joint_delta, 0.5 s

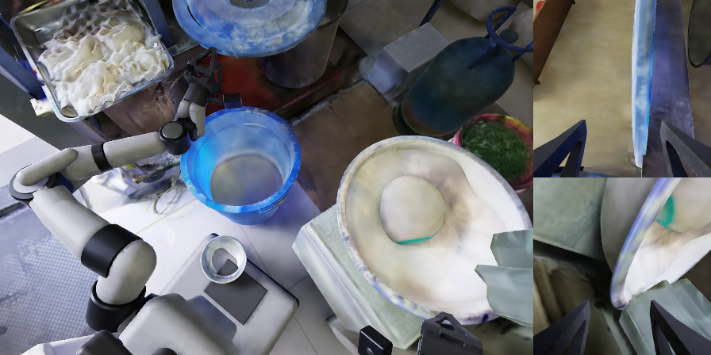R joints -151 96 -105 -112 -2 -14 -72, 300 -332 850, 66 -17 -73, 70 48 52, 48. L joints -34 86 -29 -131 -3 46 19, 552 352 771, 96 23 16, 15 5 -99, 59. Camera 216 -51 1324, 26 19 -95, 58 -81 0

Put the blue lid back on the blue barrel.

R500500500500500500500502 L501500497497510507494501
